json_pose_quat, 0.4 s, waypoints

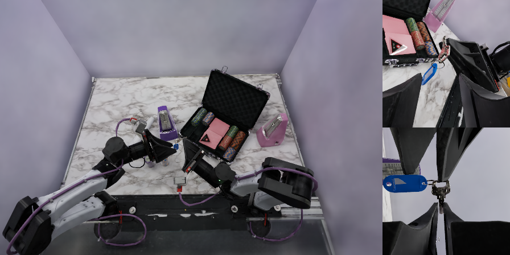R 211 -15 221, 60 77 21, -20 -11 97, 7. L 198 38 212, 40 -92 -2, -71 -32 63, 52. Camera -124 -47 905, 50 1 -86, -2 -100 -2
{"right": {"position": [0.211, -0.015, 0.221], "rotation": [0.285, 0.179, 0.605, 0.722], "gripper": 0.007}, "left": {"position": [0.198, 0.038, 0.212], "rotation": [0.556, 0.694, -0.171, 0.424], "gripper": 0.052}}

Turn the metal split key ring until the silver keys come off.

{"right": {"position": [0.206, -0.011, 0.223], "rotation": [0.274, 0.165, 0.605, 0.729], "gripper": 0.000}, "left": {"position": [0.196, 0.035, 0.218], "rotation": [0.395, 0.597, -0.391, 0.579], "gripper": 0.054}}
